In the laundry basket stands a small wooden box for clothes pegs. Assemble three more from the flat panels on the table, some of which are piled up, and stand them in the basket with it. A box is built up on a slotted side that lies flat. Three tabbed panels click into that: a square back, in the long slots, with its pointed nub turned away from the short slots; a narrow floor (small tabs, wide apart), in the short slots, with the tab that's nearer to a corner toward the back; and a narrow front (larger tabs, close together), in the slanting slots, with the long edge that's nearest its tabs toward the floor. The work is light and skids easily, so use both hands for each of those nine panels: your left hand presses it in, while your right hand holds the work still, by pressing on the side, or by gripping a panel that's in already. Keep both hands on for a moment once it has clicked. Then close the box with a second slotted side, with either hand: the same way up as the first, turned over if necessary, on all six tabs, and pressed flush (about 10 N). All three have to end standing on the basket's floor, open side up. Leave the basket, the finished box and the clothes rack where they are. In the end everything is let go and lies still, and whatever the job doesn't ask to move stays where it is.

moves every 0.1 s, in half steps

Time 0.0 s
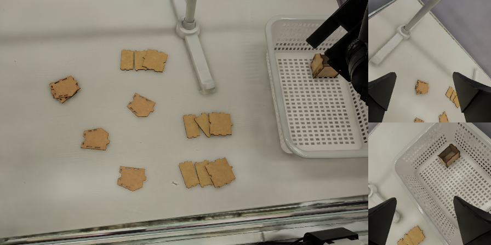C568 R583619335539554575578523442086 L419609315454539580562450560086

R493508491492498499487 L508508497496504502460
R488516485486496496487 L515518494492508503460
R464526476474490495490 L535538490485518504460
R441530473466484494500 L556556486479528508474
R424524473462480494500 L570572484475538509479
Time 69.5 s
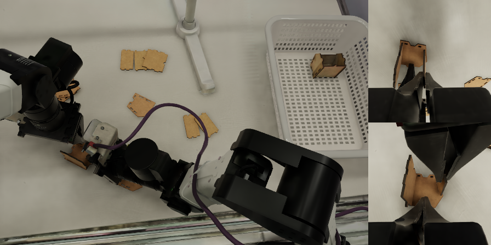C568 R465676296411530536537499593000 L463668304495600495518506598003

R510520497497500494500 L471572469482500516499
R510520497497500494500 L471568471484500514499
R508520497497500494500 L471568469484500516498
R508520497497500494500 L469568470484500516499
R510520497497500494500 L469568470484500516499
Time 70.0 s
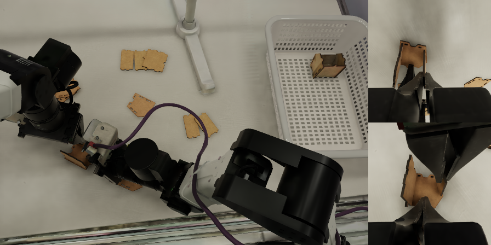C568 R465676297411530536537499593000 L463668304496600494517506598003

R510520497497502494500 L500500500500500500499
R510520497497502494500 L500500500500500500499
R510520497497500494500 L502494504
R510520497497500494500
R508518497497500494500
R510520497497500494500
R510520497497500494500
R510520497497500494500
R510520497497500494500
R510520497497500492500
R510520497497500492500
R509520495497500494500
R510520497497502494500
R506508499498500496500
R500498502500500500500
hold
R498490504502500504500
R494484503501500506500
R491480505503500506500
R489474507503500508500
R487468509505500511500
R487468509505500511500
R485464508505500513500
R483460508506500515500
R483460508507500513500
R483462508505500513500
R483462510505500513500
R483462510505500513500
R483462508505500513500
R483462508507500513500
R485462508507500513500
R485464508507500513500
R485464506507500513500
R485464506507500513500
R487466507505500513500
R487466507505500513500
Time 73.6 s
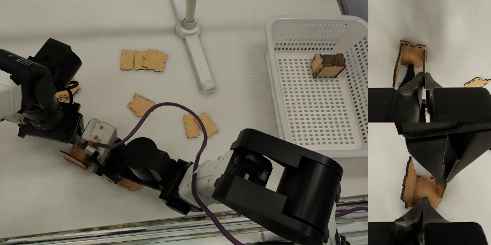C568 R464676297411529536537499593000 L463668304496600494517506598003

R487468507505500511500
R490470503505500511500
R492476503503500508500
R496484502503500506500
R500490502
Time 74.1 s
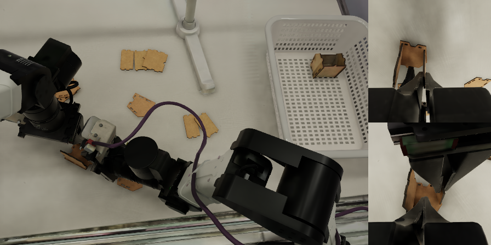C568 R462673298410525536537499593000 L463668304496600494517506598003

R500494500
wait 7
R504502498
R506502497498500496500
R515494494
R525486489497500494500
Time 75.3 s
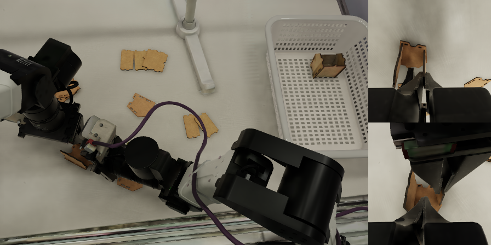C568 R463672297410524536537499593000 L463668304496600494517506598002

R540470480497500494500
R549458475497500494500
R559464472491500489500 L500502500500500500521
R567478473486502482500 L500502500500500500521
R577502480475504471500 L500502500500500500518
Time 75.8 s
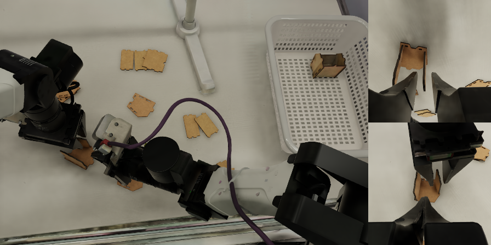C568 R471660293410525536537500593000 L463669304495600493517508598022

R584526487466506462500 L500494500
R590540506459510455500 L497484494500500500500
R595552517453514450500 L493476487496500502500
R592552520451516448540 L494456485
R586538520453516448540 L494436485496502502500
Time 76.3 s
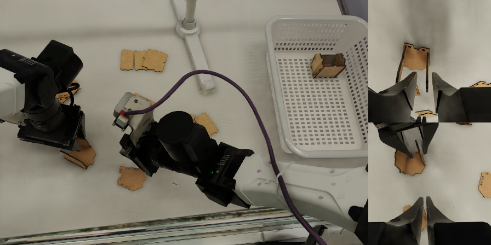C568 R486661298421550536546509588022 L463669303494599491517510598022

R586530520453516450540 L500416498504510498500
R589526518455516451516 L503408506509518495500
R593528516455516449512 L504424504511532493500
R593528514455516449505 L502440500513542491500
R593532512454516446500 L499460494513550491500
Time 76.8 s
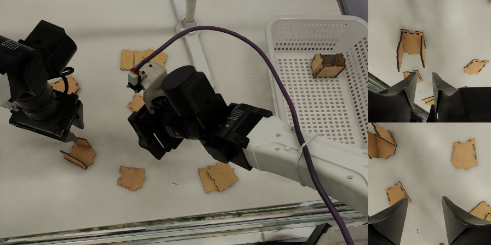C568 R499659306439572534560514579053 L464658304496600497531504595022

R595542511454516445500 L499470492513556491500
R600552507452514440500 L499476494515558492500
R602550505455514439500 L497484494515560492500
R604544508457514437500 L497488494517560492500
R606538510459514437500 L496488496519562492500
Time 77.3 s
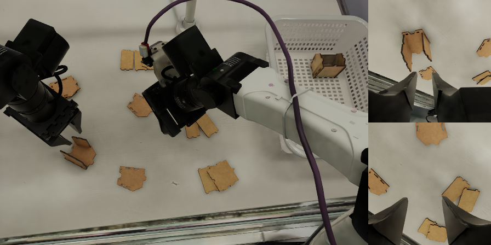C568 R511662314464591522572512568053 L463655301499600504560497580022

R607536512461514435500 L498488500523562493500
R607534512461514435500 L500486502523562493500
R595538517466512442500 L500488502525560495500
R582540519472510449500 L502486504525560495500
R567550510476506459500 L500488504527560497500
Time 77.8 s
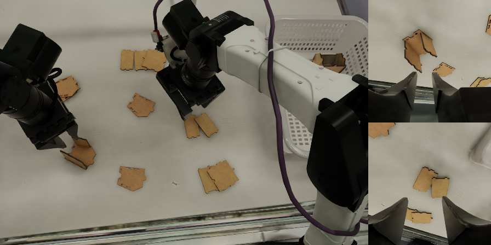C568 R522666322490599511581502559053 L462655298504599513584490554022

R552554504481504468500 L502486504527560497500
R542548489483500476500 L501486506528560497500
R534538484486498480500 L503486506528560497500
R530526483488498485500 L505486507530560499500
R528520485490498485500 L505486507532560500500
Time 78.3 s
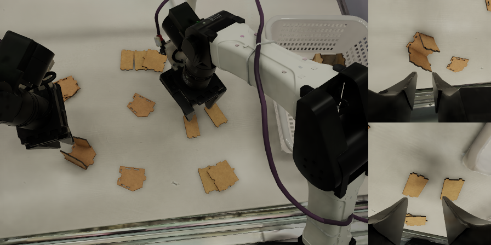C568 R525671323496600508581498558053 L460655297508597522596487523022

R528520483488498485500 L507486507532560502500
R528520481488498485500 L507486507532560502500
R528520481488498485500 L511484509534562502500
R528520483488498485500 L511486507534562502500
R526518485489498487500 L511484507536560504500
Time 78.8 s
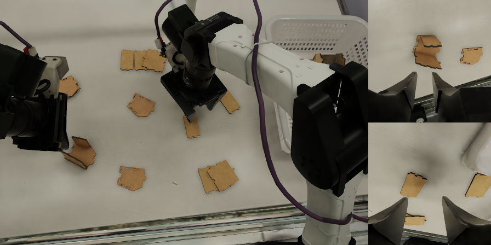C568 R527673322500600505581497559053 L457655295513594532599490489022

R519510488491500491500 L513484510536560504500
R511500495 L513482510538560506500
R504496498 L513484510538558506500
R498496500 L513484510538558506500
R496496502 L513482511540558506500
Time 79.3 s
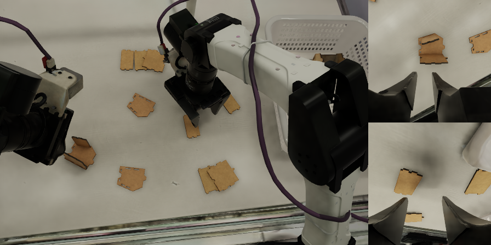C568 R529674321504600502581496559053 L456655293519589541590501457022

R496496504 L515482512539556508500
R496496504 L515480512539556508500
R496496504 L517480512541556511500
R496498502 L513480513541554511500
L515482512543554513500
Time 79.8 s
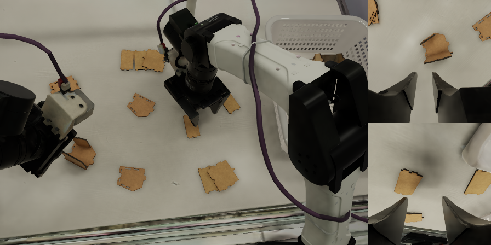C568 R529673321503600502581496559053 L455655292526583550573518433022

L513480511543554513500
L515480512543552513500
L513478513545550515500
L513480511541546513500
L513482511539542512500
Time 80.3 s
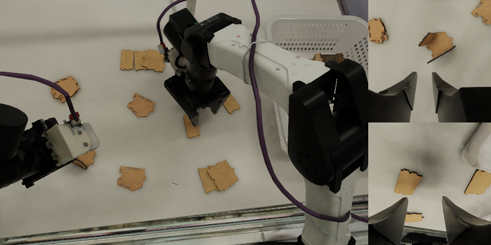C568 R529673321503600502581496559053 L453655291533576557549538421022

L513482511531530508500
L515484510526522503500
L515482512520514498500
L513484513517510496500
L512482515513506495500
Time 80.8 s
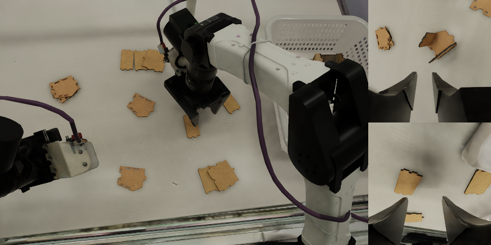C568 R529673321503600502581496559053 L453655291536572559538547420022

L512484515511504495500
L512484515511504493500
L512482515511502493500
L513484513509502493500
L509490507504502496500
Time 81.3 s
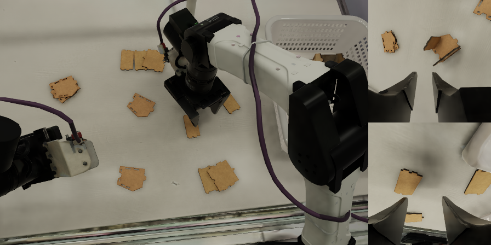C568 R529673321503600502581496559053 L454653293537569562538549422022

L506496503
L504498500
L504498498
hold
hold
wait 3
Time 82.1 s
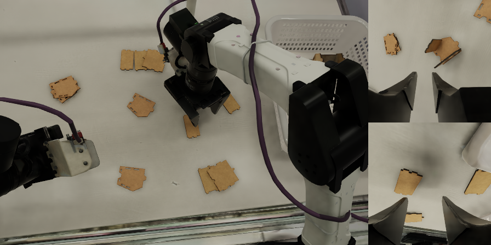C568 R529673321503600502581496559053 L455653293539568562538550422022

hold
R500500516508498505500
R500500534517498510500
R514496558528498517500
R530490576536498524500
R526486569532498522500
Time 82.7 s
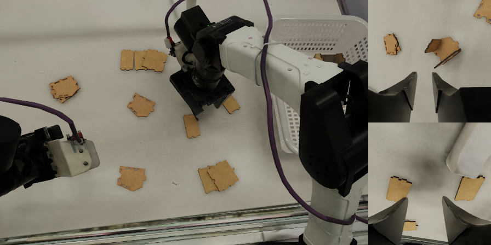C568 R532674327497599512582496557053 L455653293539568562538550422022

R529484566532498520500
R522490553526498517500
R526496539522496517500
R524496537519498514500
R518494534517498512500
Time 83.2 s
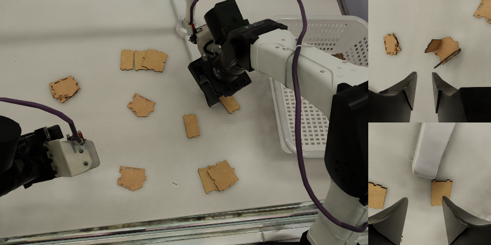C568 R539673335490596524584495554053 L455653293539568562538550422022

R513492528513498510500
R508494519511496509500
R510496515509498509500
R515496514509500507500
R517496514507500507500
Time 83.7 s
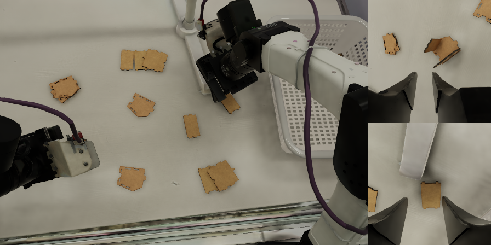C568 R541673337487595529585496553053 L455653293538569562538550422022

R511496513508498505500
R509496511506498505500
R505498507506498505500
R504498504504498504500
R502496504
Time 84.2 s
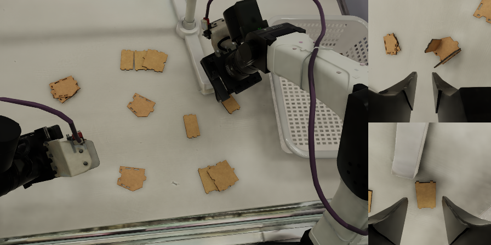C568 R543673338486595530585496552053 L455653293539568562538550422022

R499496506504496502500
R499496506504496502500
R499496506504496502500
R500496504
R500496504
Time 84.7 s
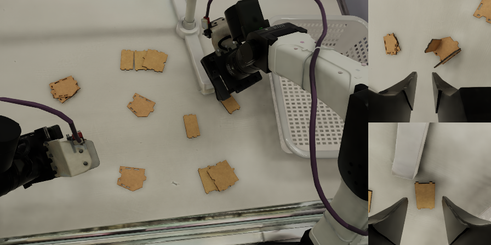C568 R543673338485594531585496553053 L455653293539568562538550422022

hold
hold
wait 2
R500504500
R498506502502502500500
R498512504
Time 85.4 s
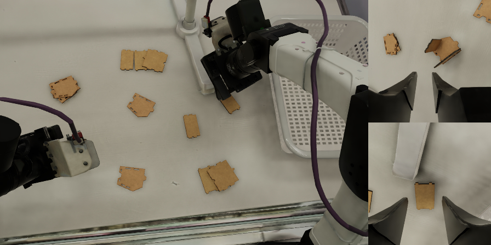C568 R543673339484594531584496554053 L455653293539568562538550422022

R498518504
R498522504
R497528506
R500534502
R500538498
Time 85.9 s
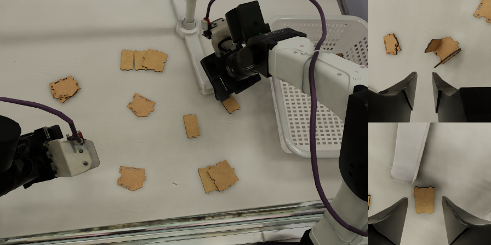C568 R543674339484593533584496554053 L455653293539568562538550422022

R501540494494500497500
R503538492492500497500
R503534494492502497500
R503534492492502497500
R503534492492502497492
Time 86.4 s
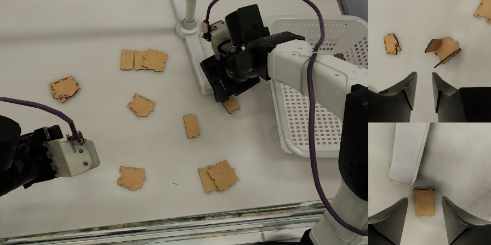C568 R543676339483593534584496554052 L455653293539568562538550422022

R503532492492502497492
R503530494492500497494
R503530494492500497500
R503530492492502497500
R503526494492502497500
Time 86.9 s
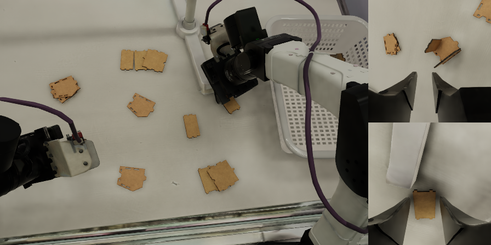C568 R543678339484593532584496554046 L455653293539568562538550422022

R500514496
R500512496
R500514496496500498493
R500514496496500498493
R500514496496500500491
R499514494496500500495
